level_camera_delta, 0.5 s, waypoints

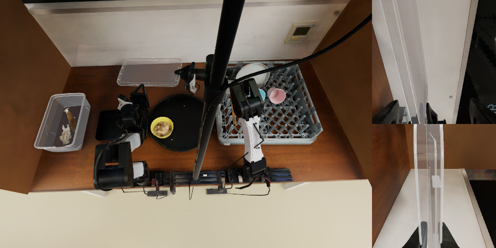R -56 709 672, -99 4 11, -3 -100 3, 11. L -209 689 548, 11 0 99, 0 -100 0, 58. Camera 916, -1 88 47, 100 2 0

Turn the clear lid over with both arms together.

R505475504501500503489 L500508500497500500501
